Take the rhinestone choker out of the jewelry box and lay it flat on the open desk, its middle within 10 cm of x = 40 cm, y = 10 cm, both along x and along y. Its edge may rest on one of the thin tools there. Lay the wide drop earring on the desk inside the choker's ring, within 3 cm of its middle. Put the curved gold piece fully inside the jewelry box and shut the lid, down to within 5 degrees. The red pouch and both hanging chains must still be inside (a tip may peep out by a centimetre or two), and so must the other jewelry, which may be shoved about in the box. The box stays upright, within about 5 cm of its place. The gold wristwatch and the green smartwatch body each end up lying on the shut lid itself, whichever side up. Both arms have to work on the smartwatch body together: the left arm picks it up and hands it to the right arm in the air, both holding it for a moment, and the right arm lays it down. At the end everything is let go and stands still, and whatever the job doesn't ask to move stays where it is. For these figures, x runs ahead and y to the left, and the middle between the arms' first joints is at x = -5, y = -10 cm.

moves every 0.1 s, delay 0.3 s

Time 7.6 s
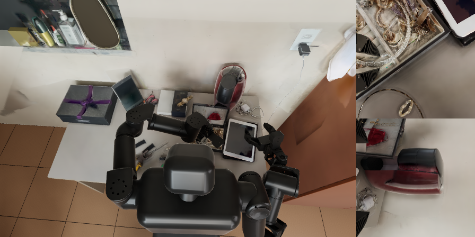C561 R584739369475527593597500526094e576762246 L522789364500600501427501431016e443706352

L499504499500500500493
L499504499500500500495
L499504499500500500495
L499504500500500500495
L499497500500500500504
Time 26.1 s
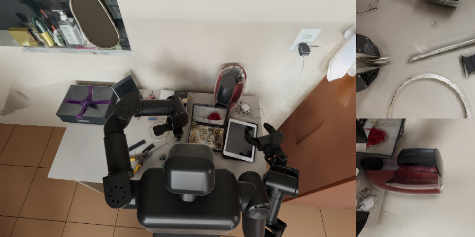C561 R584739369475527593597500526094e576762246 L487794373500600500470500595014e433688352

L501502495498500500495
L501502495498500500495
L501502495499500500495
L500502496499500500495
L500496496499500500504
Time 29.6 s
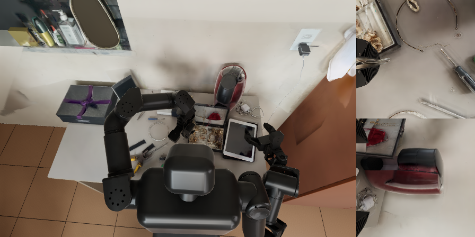C561 R584739369475527593597500526094e576762246 L501779370500600500416501554006e436680351

L512502493498481499500
L512501493499482500500
L510500495500481500500
L510500495500481500500e494512501
L510500494499481500500e495515501
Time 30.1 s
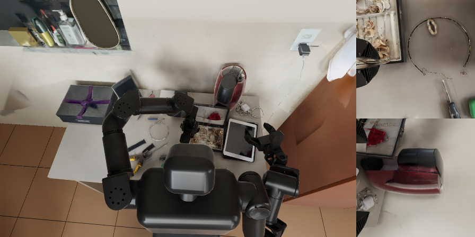C561 R584739369475527593597500526094e576762246 L506779369500600500402500521006e433683351

L512501492498481499500
L512500494499482499500
L512500494499482499500
L511501493499482500500e505513502
L511501493499481500500e506515502
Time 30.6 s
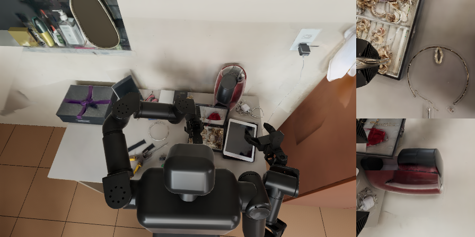C561 R584739369475527593597500526094e576762246 L512778368500600501401500485006e433687351

L513501492499481499500
L512500493499482500500
L512500493499482500500
L513501494500482500500
L513501494500482500500e515518501
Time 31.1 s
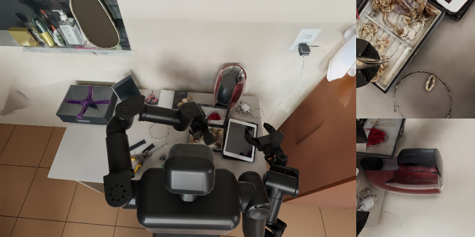C561 R584739369475527593597500526094e576762246 L517777367500600500413500451006e437691352

L512500494499481500500e515520500
L515510493498483499500
L516516496499486499500
L509513497499491500500
L505512498499496500500
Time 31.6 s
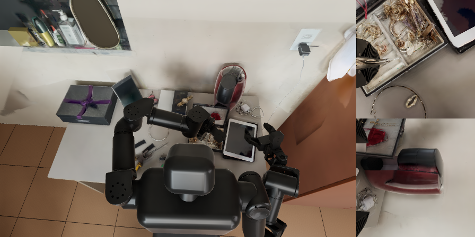C561 R584739369475527593597500526094e576762246 L524778365500600501434501425006e445697353

L504513500
L503513499
L502511499
L502510499e502513498
L501507499e501512498
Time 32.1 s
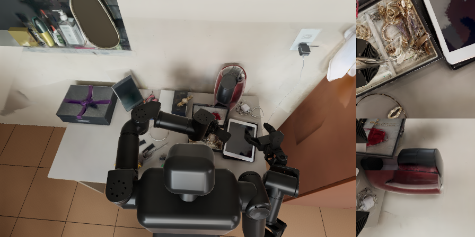C561 R584739369475527593597500526094e576762246 L527783365500600500440500420006e450703352

L500507497
L500506499
L500508499
L499508499
L499506498
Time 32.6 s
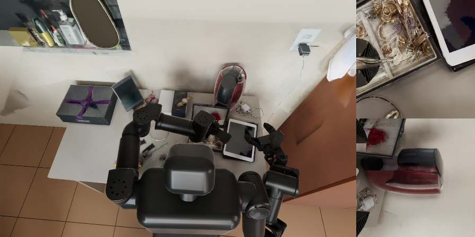C561 R584739369475527593597500526094e576762246 L528786365500600500440500420006e451706352

L499504499
L499503499
L499503499
L499502499
L499502499
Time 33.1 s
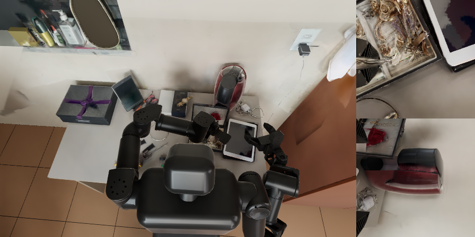C561 R584739369475527593597500526094e576762246 L528788365500600500440500420006e451707351

hold
hold
L500501500500500500514
L500501500500500500509
L499501499500500500506
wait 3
L500490499
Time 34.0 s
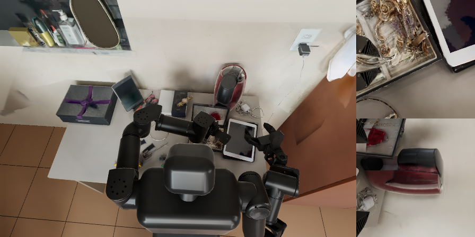C561 R584739369475527593597500526094e576762246 L528788365500600501440501420014e450707351

L500479499
L498475507501506499500
L495478511501512499500
L491487514501515500500
L490494514502516500500
L488498515502516500500e482500500
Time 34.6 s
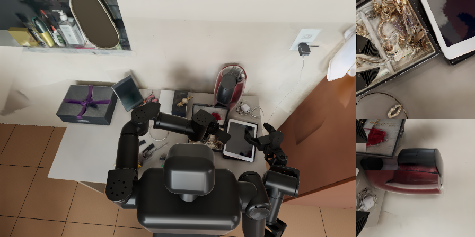C561 R584739369475527593597500526094e576762246 L526782365500600498434499425014e448703352

L489498514501516500500e483502500
L490499512500516499500
L490498514501517499500
L489498515502516500500
L490497515502516500500
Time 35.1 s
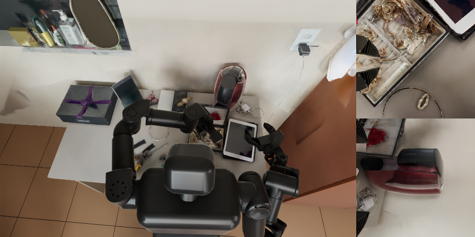C561 R584739369475527593597500526094e576762246 L521781369500600499413499450014e440701352

L490497514501516500500
L490497515501514499500e493504499
L494497512501509499500e495506499
L496499508500507499500
L497498507501508499500
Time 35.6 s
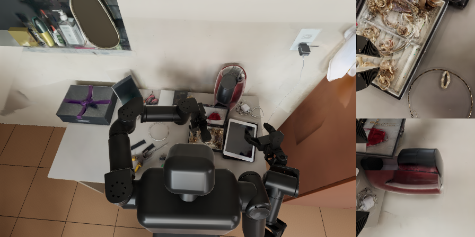C561 R584739369475527593597500526094e576762246 L515781375499600500402499479014e436700352

L497498508501507499500
L496498508501506500500
L498497507502504500500
L499497507502504500500
L498497507501506499500
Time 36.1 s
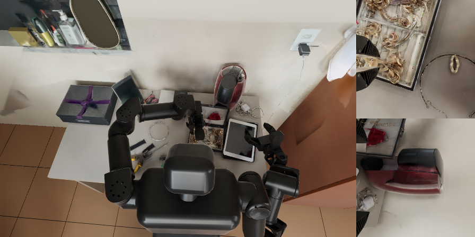C561 R584739369475527593597500526094e576762246 L513782377500600499400500492014e434701352

L498497507501505499500e500504500
L500496505e500504500
L502497502
L502498502
L501498503
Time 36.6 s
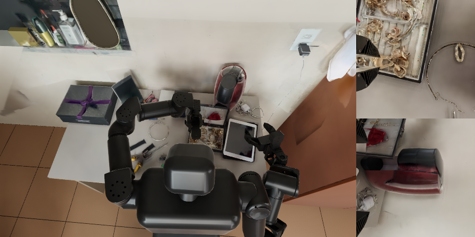C561 R584739369475527593597500526094e576762246 L511782378500600499400500499014e434701352

L501498503
L501498502
L501498501
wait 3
L501508501500502500500
L502517502500504500500
L501519499
L500516498
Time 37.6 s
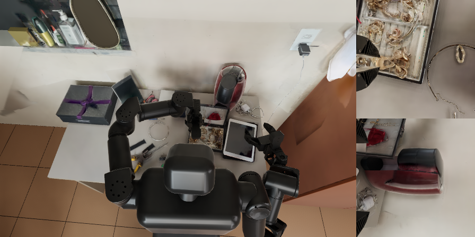C561 R584739369475527593597500526094e576762246 L512781380501600501400501500014e434702352

L500512498
L500510497
L500506498e501509499
L500504498e501508499
L503503497
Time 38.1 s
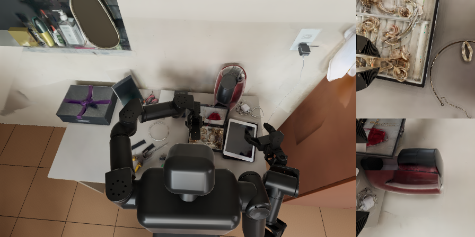C561 R584739369475527593597500526094e576762246 L512788380501600500400501502014e436705352

L505503497
L507503496
L508503496
L507503496
L507503496
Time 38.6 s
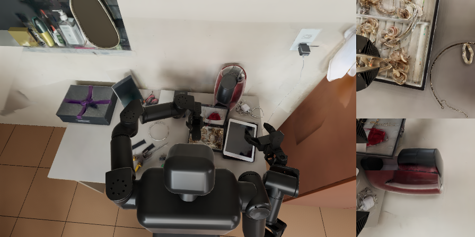C561 R584739369475527593597500526094e576762246 L514788380501600501400501502015e438706352

L505503496e504508499
L502503496e502508499
L501496496
L499489497
L498482499
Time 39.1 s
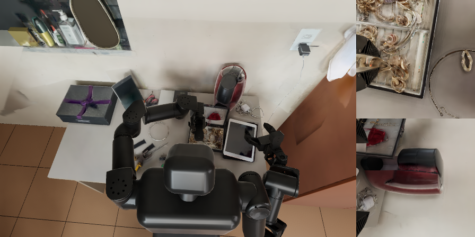C561 R584739369475527593597500526094e576762246 L517788379501600501400501502015e439707352

L497479501
L498488501
L499496500
hold
hold
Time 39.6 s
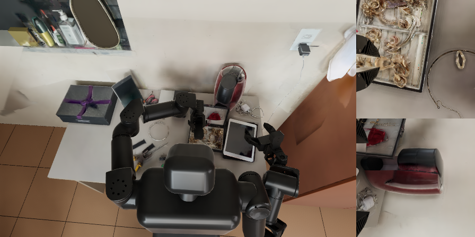C561 R584739369475527593597500526094e576762246 L516781379501600500400501503015e438705352

L499508499500500501520
L499513499500500501520
L499515498499500501515
L499513498499500500506
L500511499
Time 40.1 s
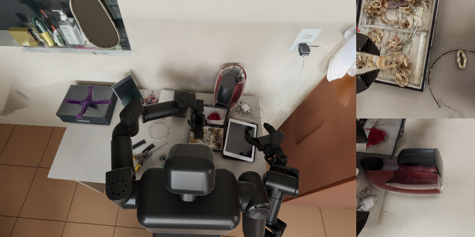C561 R584739369475527593597500526094e576762246 L516783379500600501400500502029e438706352

L500510498
L499509498
L500506498
L500506499e501510498
L501507499e501511498
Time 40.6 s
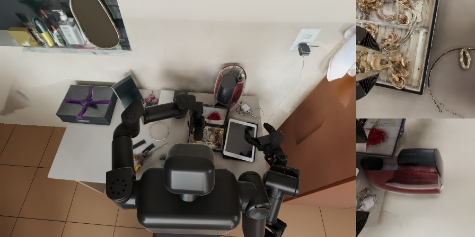C561 R584739369475527593597500526094e576762246 L515788379500600500400500502034e438708351

L502508497
L501505498
L500503498
L500503498
L500503498
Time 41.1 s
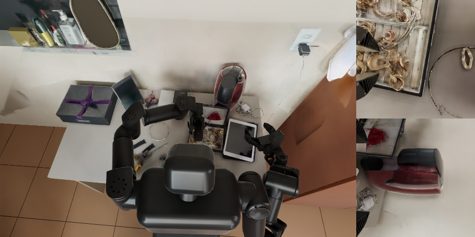C561 R584739369475527593597500526094e576762246 L515790379500600500400500502034e439710351

L500503498
L500503498
L500503498
L500503498
L500503498
L500503498
L500503498
L500502498
L500502498
L500503498
L500503498500500500494
L500502498500500500494
L499503498499500501494
L499503498499500501488
L499503498500500500488
L500503498500500500489
L500504498499500500491
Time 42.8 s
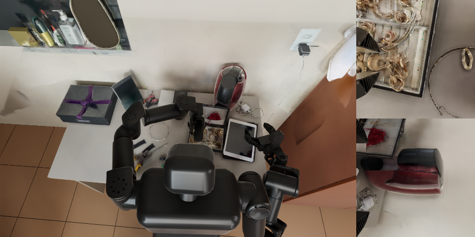C561 R584739369475527593597500526094e576762246 L515790379500600500400500502029e439711351

L500504498499500500494
L500504498499500500494
L500498498500500500504
L500492498
L499484498
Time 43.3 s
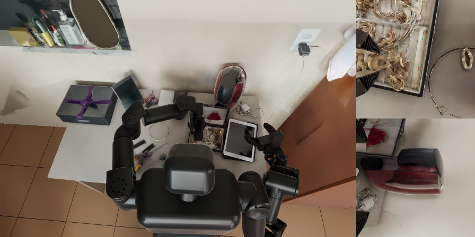C561 R584739369475527593597500526094e576762246 L516789379500600500400500502027e439710351

L500477501
L501476502
L501477502
L500486502
L500493502
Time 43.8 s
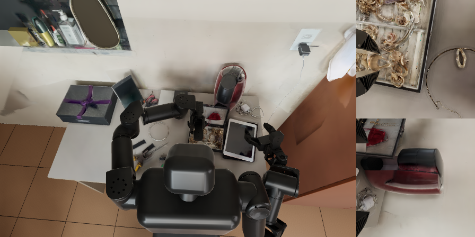C561 R584739369475527593597500526094e576762246 L515783378500600500400500502027e438708351

L500498501
L500498501
L500498501
L500498501
L500498500
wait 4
R500500500500500500460 L492499501
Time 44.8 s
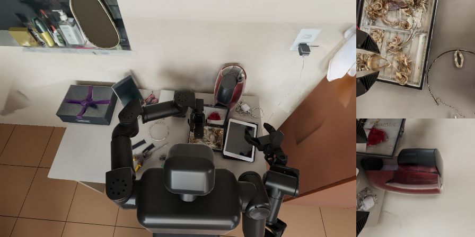C561 R584739369475527593597500526094e576762246 L515779379500600500400500502027e436706352

R500500500500500500460 L484498503
R495500502499497497460 L478498504
R490500505497495494471e531489499 L476497503
R484500508496491491487e545485506 L471497504500499500500
R482501509495489488494 L468498505500498500500
R478501510494488488500 L465500505500497500500
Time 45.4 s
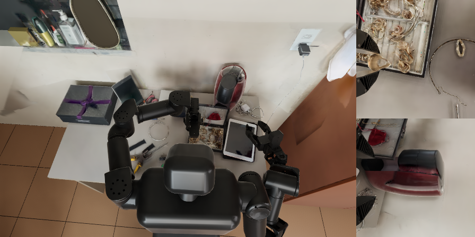C561 R581738370473529592595496530051e582760248 L507779380500600500400500502027e429705350

R477499511494488487500 L465501504500496500500
R487498507497493492500 L479501502
R487498507498493493500e529482520 L480501503500497500500
R482501509495490490500e538473530 L472502504500496500500
R489500507497493492500 L478502504500497500500
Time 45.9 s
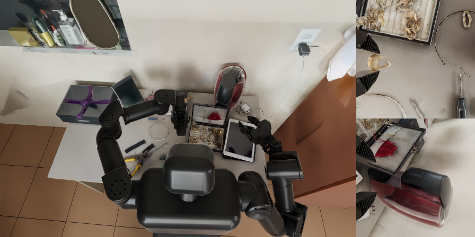C561 R572738374464543583586481547046e603751258 L491778382500600500400500496027e417704347

R488498508497493492500 L479502502500498500500
R482500509495490489500 L471502503500496500500
R488498507498493492500 L477502504500496500500
R488499507497493492500e521469525 L480504503500497500500
R482500510495490489500e526454537 L474507503500497500500
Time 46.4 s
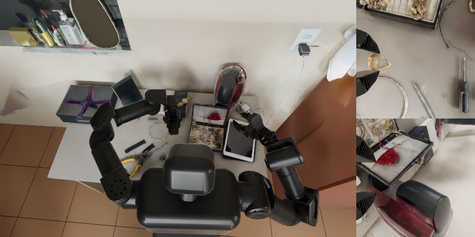C561 R564739378460556573573472562046e616740272 L478779384500600500401500489027e408704344

R481498514495489487500 L468512504500496501500
R478500514495489487500 L472515502500497501500
R476501517495488487500 L477519501499497500500e490512491
R473502518494488487500e493463555 L479521501e492514492
R472503519494489487500e485470555 L487520500
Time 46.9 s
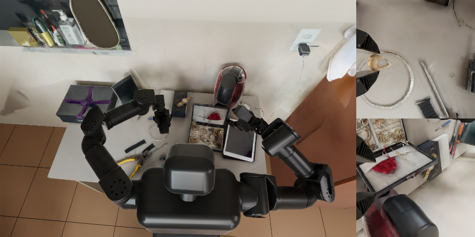C561 R554739383460569561556466576046e624722292 L466782386500600501401500484027e401705339

R472503520495489487500 L494516500
R479503514497492491500 L498511499
R484503512498494493500 L498509498
R484503512497495494500 L499509499
R484503511497495495500 L499509499
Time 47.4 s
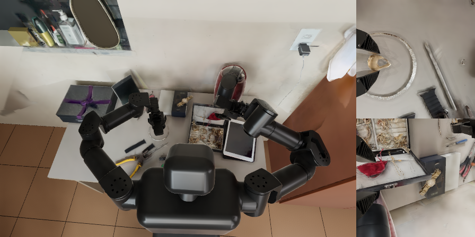C561 R541741391465581547532464587046e619707316 L460789387500600500402500482027e398708336

R488502510498496495500 L500507498
R491502508499497496500 L500506498
R492501506499497497500e494486508 L500506498
R494501504499498498500e495486506 L500506498
R496500505500499498500 L500505499
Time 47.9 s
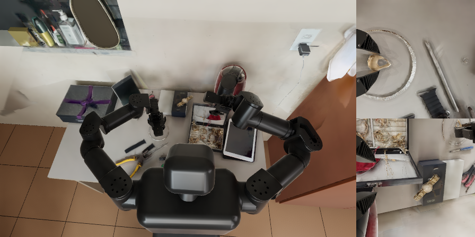C561 R534742396469586541522465591046e612701325 L459791387500600500402500482027e398709336

R495501504499498498500 L501505499
R495501504 L501505498
R496500504500499498500 L500506498
R496501503499498498500 L500505498
R498500502 L500504498
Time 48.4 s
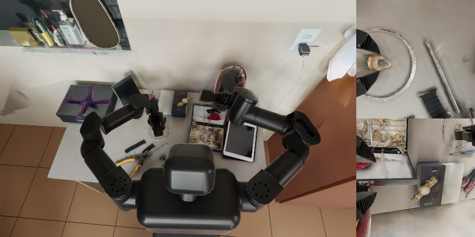C561 R531743398471588538518466592046e610697329 L459792387500600500402500482027e399710336

L501503499
L501503499
L500503498
L500502499
hold
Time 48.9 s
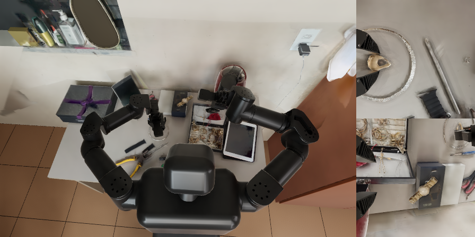C561 R531743399472588537516466593046e608695330 L459793387500600500402500482027e399710336

hold
hold
R496511504 L500501500500499500523
R493522508 L500501500500499500523
R492530509 L500489500500500500518
R492530510 L500478500500500500507
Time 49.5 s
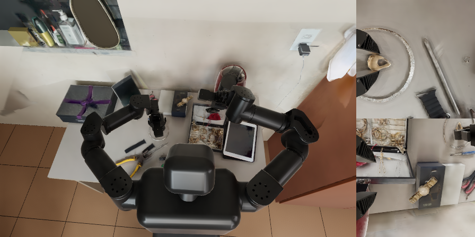C561 R530743400472588538516465592046e608697330 L459794387500600500402500482031e399710336

R493521500502501499500 L501467500
R494512490505501498500 L501462499
R494504489504499499500 L501473500
R495501486504499499500 L503484487499502500500
R497498482507501498500 L505489472496504500500
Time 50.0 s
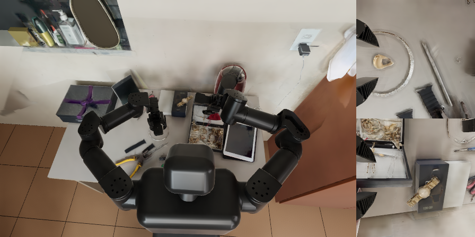C561 R526755402474587542516462591046e605703332 L460783385500600499402499482049e397707336

R495498481506500498500 L506490474497504500500
R494500480505499499500e499506500 L506495473497504500500
R495500479507500498500e501493501 L507499468496504499500
R496500479507500498500 L506501466495504500500
R497499480508500497500 L506502465495505500500
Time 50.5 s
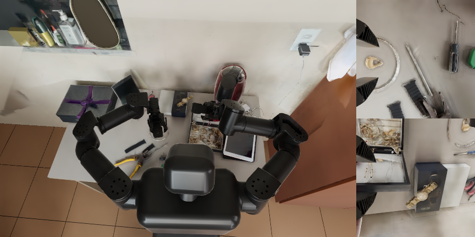C561 R524754394476583550515452586046e604706332 L462778374500600494401499488049e394705334

R498501481508501497500 L507501464495505500500
R498502482507501497500 L505501466495504500500
R498505482507501497500 L506502466495504500500
R497508481508501497500 L506502464495505500500
R497511481507500498500 L506502465495505500500
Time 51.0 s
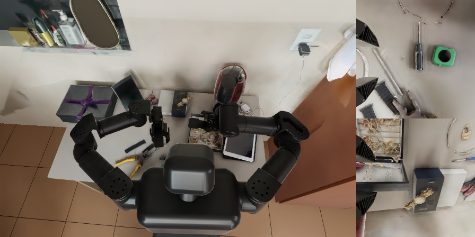C561 R522755383480576561514440579046e603702334 L466779357499599486400499497049e392706332

R498515480506500498500e497489504 L506501465495504500500
R497516478506500497500e494486506 L506501464495504500500
R499516480505500497500 L505501468496504500500
R498521481503500498500 L504501473496504500500
R498526479503500498500e490505506 L504501475497503500500
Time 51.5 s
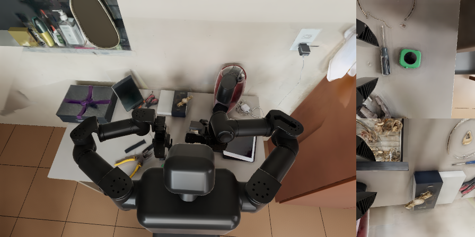C561 R521760374484567572513429569046e600702336 L470779340498598478400499505049e391708331

R498530480e490504506 L503501485
R499528485 L501500495
R499524488 Le501492503
R499523489 Le501491503
R499518491e495504502
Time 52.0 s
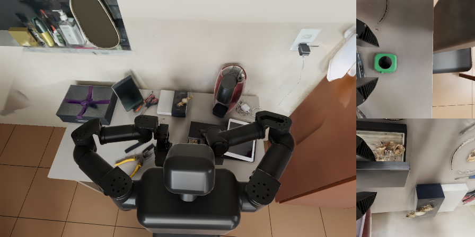C561 R519772366485564576511425565046e595703339 L471780331497597475400500509049e391709330

R499515491e494499504
R500509492
R499506491
R498503488
R498502485e487483510
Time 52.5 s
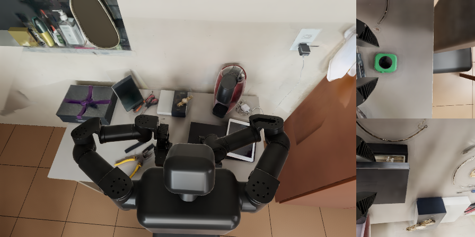C561 R519780361485564575511425566046e592706340 L471780331497597475400500509049e391707331

R498494487497499503500e497475506 Le501492503
R500487491495498506500 Le501492503
R499479495492499511500
R499474496489499514500
R499473500489498515500
